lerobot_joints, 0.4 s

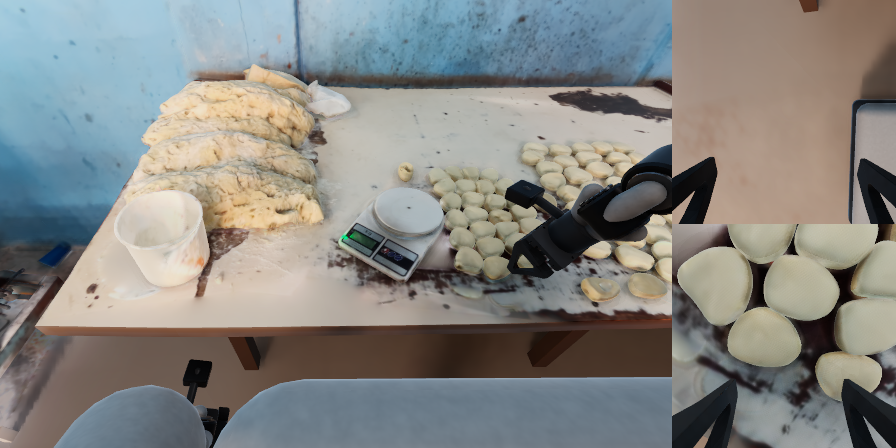R joints -66 73 -82 -108 68 40 -7, 423 -279 52, 26 17 -95, 57 -82 0, 67. L joints 53 28 16 -129 2 54 -4, 238 339 -227, 32 22 -92, -2 -97 -24, 89. Torso joints 704. Base. Camera 62 60 515, 70 -1 -72, -1 -100 0
{"right_j1.pos": -66.0, "right_j2.pos": 73.2, "right_j3.pos": -81.8, "right_j4.pos": -107.8, "right_j5.pos": 67.6, "right_j6.pos": 40.2, "right_j7.pos": -7.1, "right_grip.pos": 74, "left_j1.pos": 52.5, "left_j2.pos": 28.3, "left_j3.pos": 16.4, "left_j4.pos": -129.5, "left_j5.pos": 2.3, "left_j6.pos": 54.0, "left_j7.pos": -3.5, "left_grip.pos": 99, "t1.pos": 703.7, "forward.pos": 0.0, "left.pos": 0.0, "turn_left.pos": 0.0}

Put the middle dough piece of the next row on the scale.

{"right_j1.pos": -66.0, "right_j2.pos": 68.8, "right_j3.pos": -81.5, "right_j4.pos": -108.1, "right_j5.pos": 67.4, "right_j6.pos": 41.9, "right_j7.pos": -6.2, "right_grip.pos": 75, "left_j1.pos": 52.5, "left_j2.pos": 28.3, "left_j3.pos": 16.4, "left_j4.pos": -129.5, "left_j5.pos": 2.3, "left_j6.pos": 54.0, "left_j7.pos": -3.5, "left_grip.pos": 99, "t1.pos": 703.7, "forward.pos": 0.0, "left.pos": 0.0, "turn_left.pos": 0.0}
